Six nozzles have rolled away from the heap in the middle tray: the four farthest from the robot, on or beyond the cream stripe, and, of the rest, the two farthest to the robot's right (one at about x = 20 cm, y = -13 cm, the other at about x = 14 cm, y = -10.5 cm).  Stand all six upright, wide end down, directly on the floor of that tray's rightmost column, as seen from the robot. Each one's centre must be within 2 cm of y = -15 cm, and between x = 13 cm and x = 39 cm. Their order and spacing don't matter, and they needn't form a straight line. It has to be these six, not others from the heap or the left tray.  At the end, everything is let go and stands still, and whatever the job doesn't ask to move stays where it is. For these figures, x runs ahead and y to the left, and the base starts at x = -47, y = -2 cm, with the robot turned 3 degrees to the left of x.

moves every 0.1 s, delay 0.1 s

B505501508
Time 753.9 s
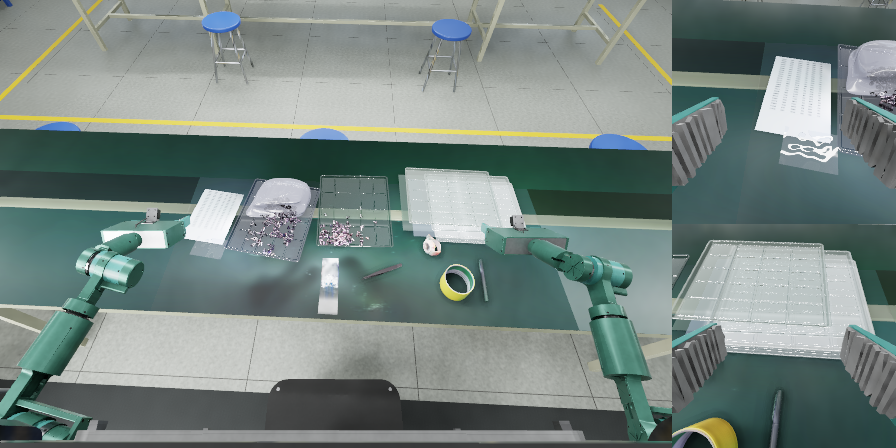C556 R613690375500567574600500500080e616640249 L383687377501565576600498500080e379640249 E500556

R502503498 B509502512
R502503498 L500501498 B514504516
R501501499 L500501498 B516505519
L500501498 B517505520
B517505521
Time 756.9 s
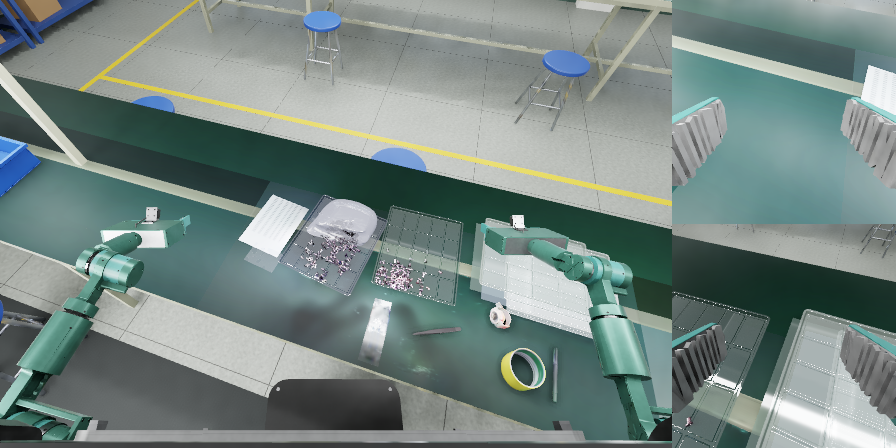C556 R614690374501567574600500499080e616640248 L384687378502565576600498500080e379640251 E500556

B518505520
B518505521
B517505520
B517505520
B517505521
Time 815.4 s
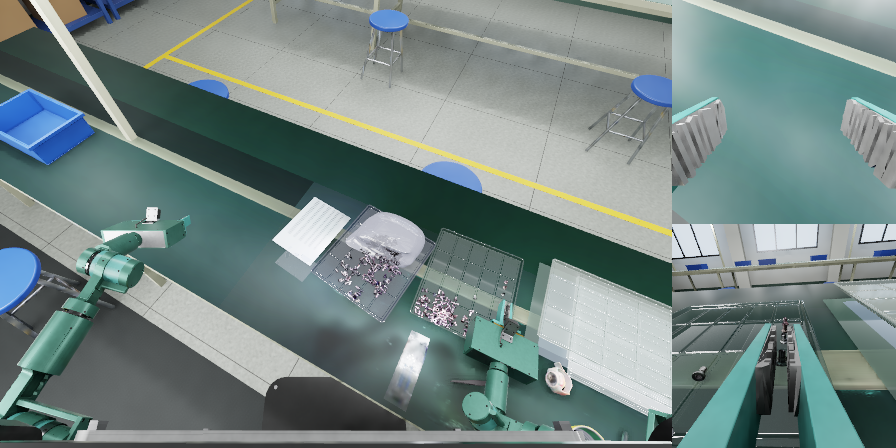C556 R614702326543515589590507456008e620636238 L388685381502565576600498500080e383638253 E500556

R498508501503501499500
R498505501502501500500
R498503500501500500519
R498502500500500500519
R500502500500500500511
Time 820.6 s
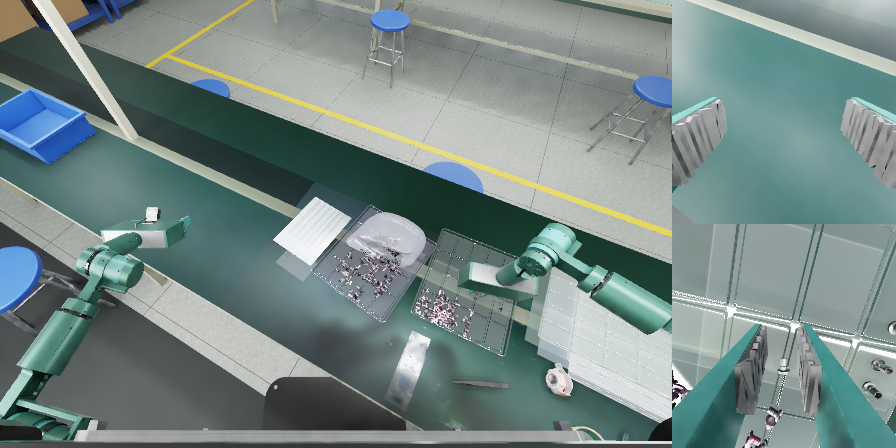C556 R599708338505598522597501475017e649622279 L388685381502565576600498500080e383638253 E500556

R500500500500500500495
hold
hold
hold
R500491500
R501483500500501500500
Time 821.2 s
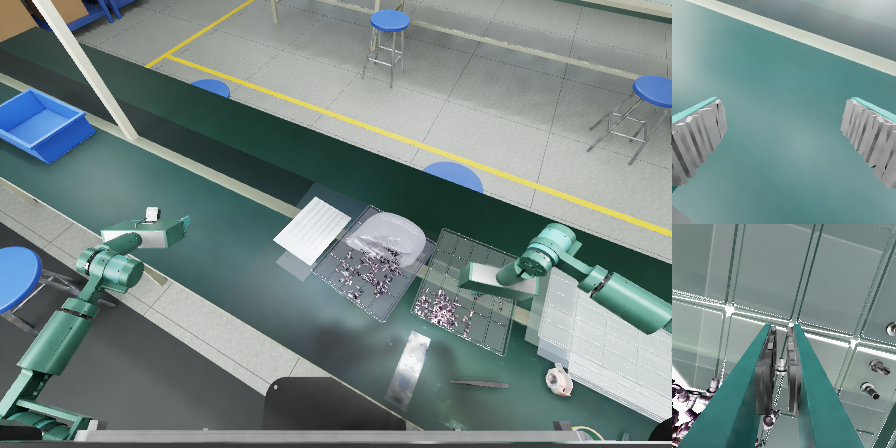C556 R599707338505598521597500475008e649622278 L388685381502565576600498500080e383638253 E500556

R505484498504511499500
R509488495507520498500
R512489489519513493500
R512488487530505487500
R510491483533502486500
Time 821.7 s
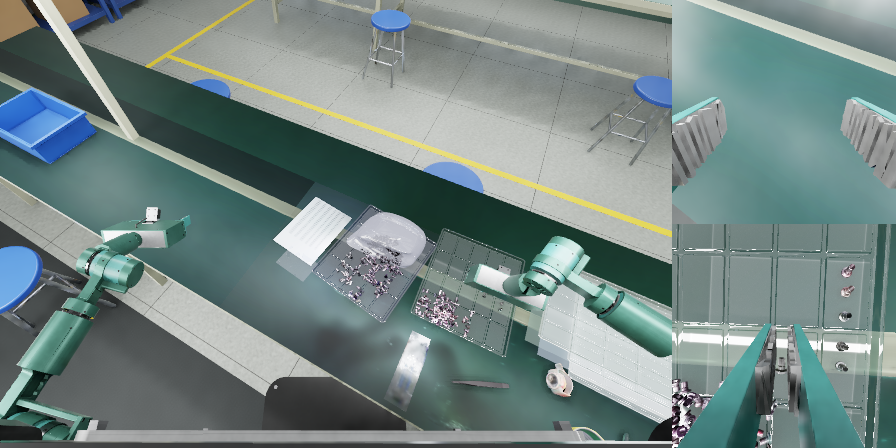C556 R604700336518590540590501456008e649625269 L388685381502565576600498500080e383638253 E500556

R509491482535501485500
R511494480535501484500
R508497480535500484500
R506499482534500484500
R503503483531500485500
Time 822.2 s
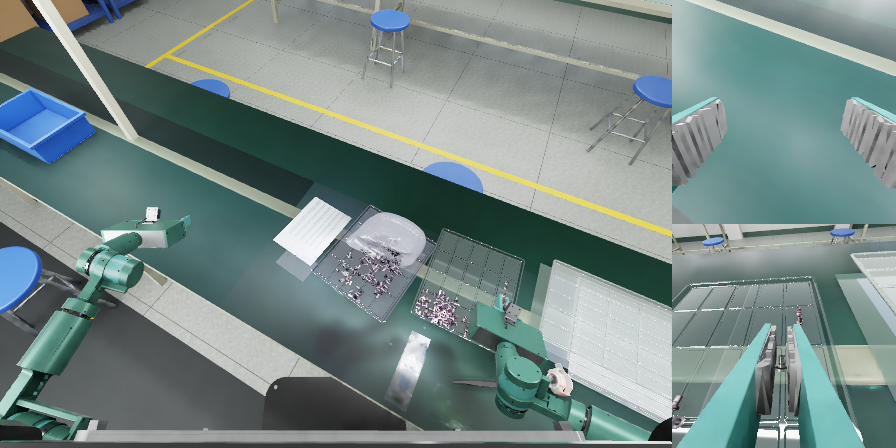C556 R610697327539540583589507454008e635632239 L388685381502565576600498500080e383638253 E500556

R500509491518500491500
R497514498507500496500
R498507501
hold
hold
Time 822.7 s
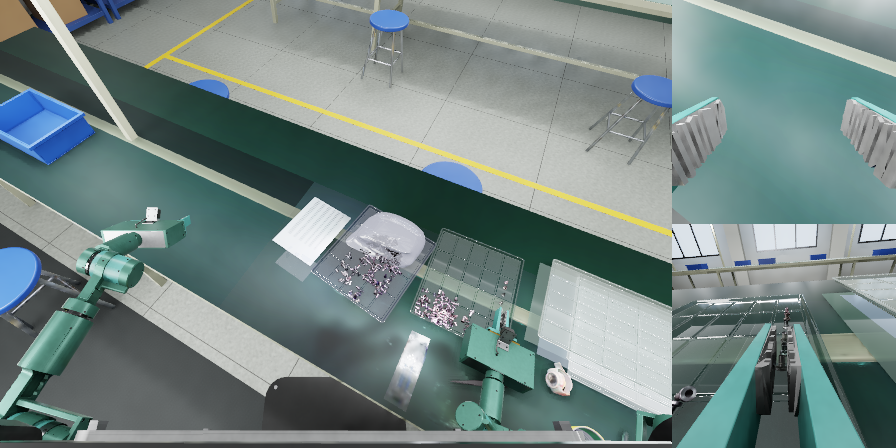C556 R611703322543516589589507456008e617636238 L388685381502565576600498500080e383638253 E500556

hold
R500501500502500499500
R500502499504500498500
R500502499503500498500
hold
R500500501501500500518
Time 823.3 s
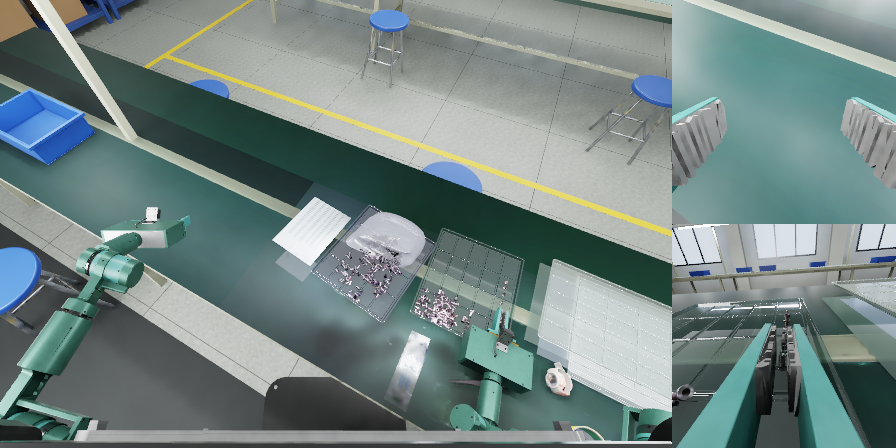C556 R611703322543512589589507456008e614637240 L388685381502565576600498500080e383638253 E500556

R500500501501500500518
R500500500500500500511
hold
hold
hold
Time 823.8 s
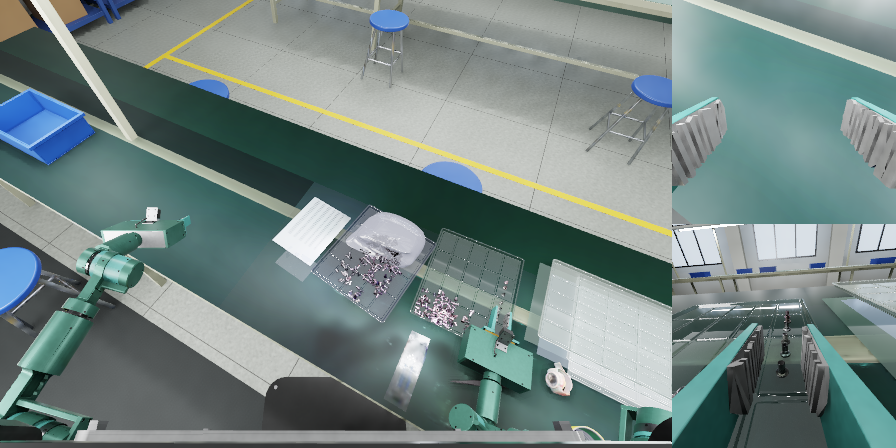C556 R611703322543511589589507456026e614637239 L388685381502565576600498500080e383638253 E500556

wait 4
R500493500
R500487499
R497481493498500499509
R494477487496500499509
R492479482494500499519
R491481480494499499515
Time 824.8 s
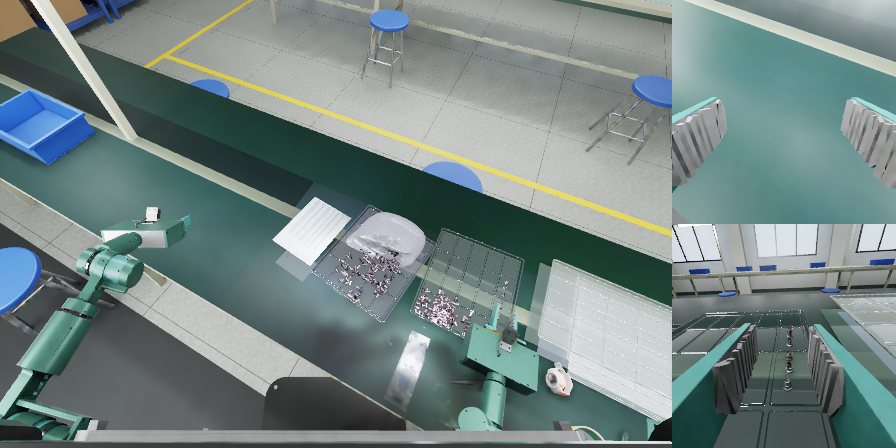C556 R608694319543514589590504456039e621635234 L388685381502565576600498500080e383638253 E500556

R493487484496500500518
R495493489497500500510
R497497495
hold
hold
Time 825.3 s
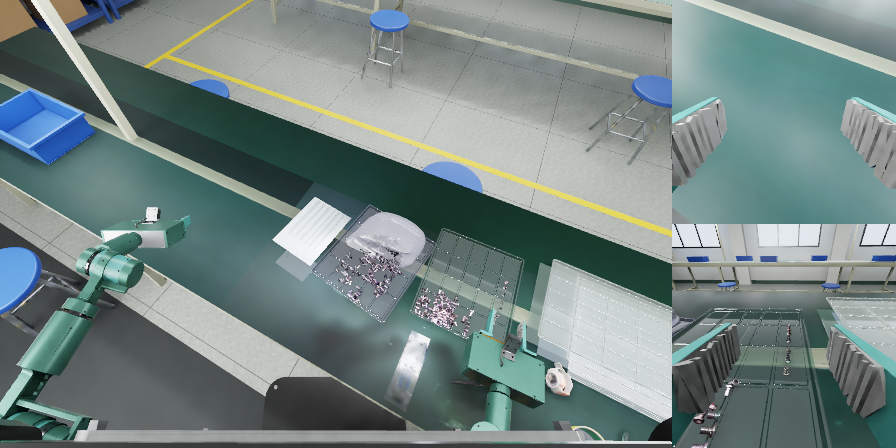C556 R605689314543519588590501456060e625633228 L388685381502565576600498500080e383638253 E500556

hold
hold
hold
hold
hold
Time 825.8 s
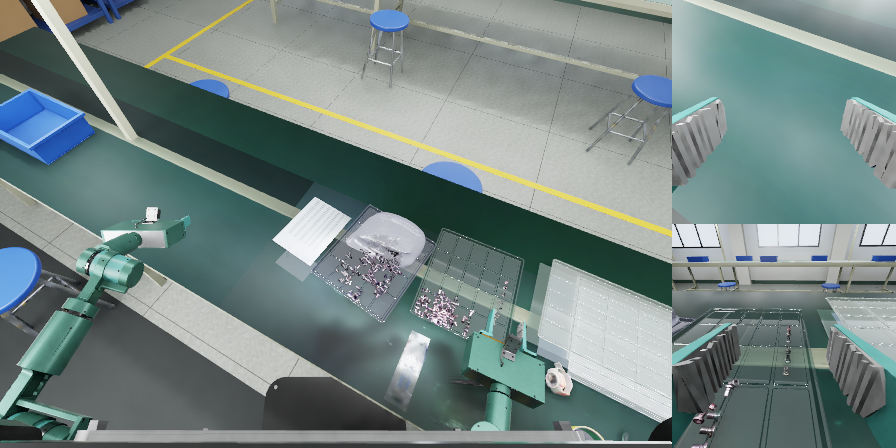C556 R605689314543519588590501456060e625633228 L388685381502565576600498500080e383638253 E500556

hold
hold
hold
hold
hold
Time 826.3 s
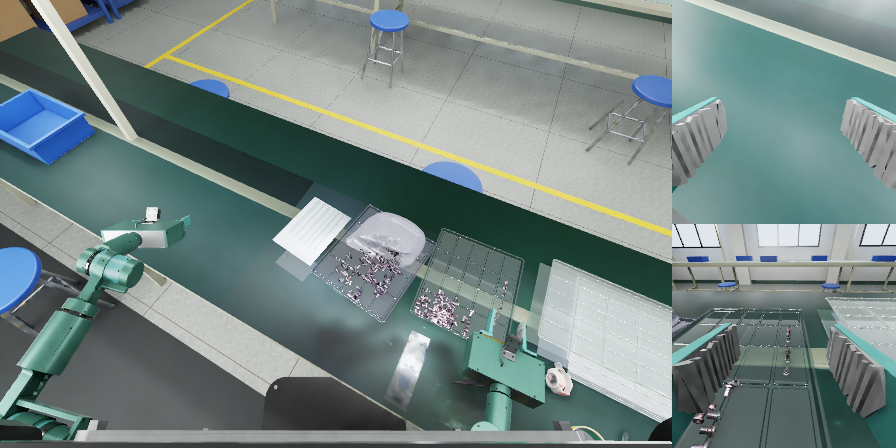C556 R605689314543519588590501456060e625633228 L388685381502565576600498500080e383638253 E500556

hold
hold
hold
hold
hold
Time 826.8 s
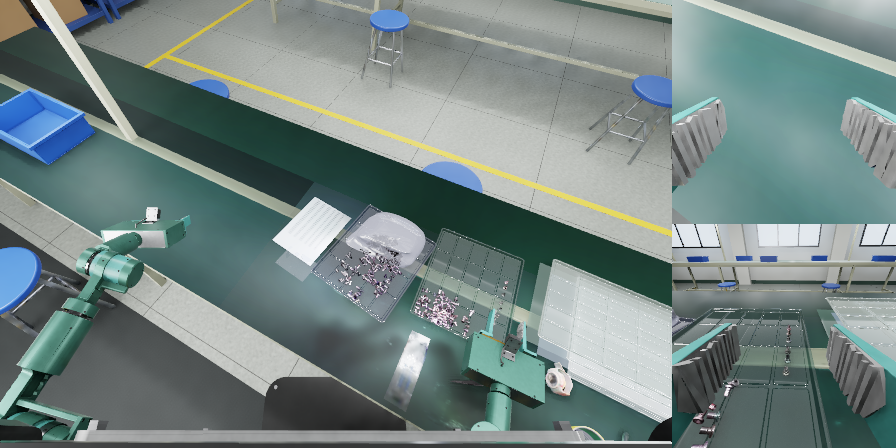C556 R605689314543519588590501456060e625633228 L388685381502565576600498500080e383638253 E500556

done
